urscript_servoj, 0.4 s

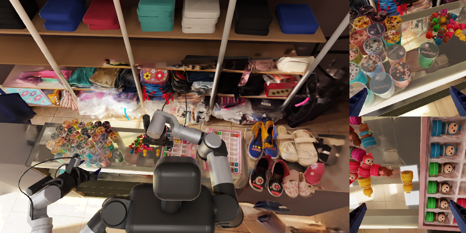R joints -97 -17 56 -73 -80 97 -9, 373 89 91, 10 8 -99, -9 -99 -9, 103. L joints 65 50 68 -129 125 53 137, 238 418 168, 74 -31 -59, -38 -92 1, 103. Camera -134 -30 1221, 54 2 -84, 1 -100 -1
servoj([-1.6977, -0.2884, 0.9777, -1.2663, -1.3891, 1.6903, -0.1532]) # right
rq_move(0) # right
servoj([1.1354, 0.8736, 1.1909, -2.2539, 2.1877, 0.9327, 2.3912]) # left
rq_move(0) # left

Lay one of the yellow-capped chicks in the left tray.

servoj([-1.6954, -0.2461, 1.0040, -1.1958, -1.3755, 1.6710, -0.2004]) # right
rq_move(101) # right
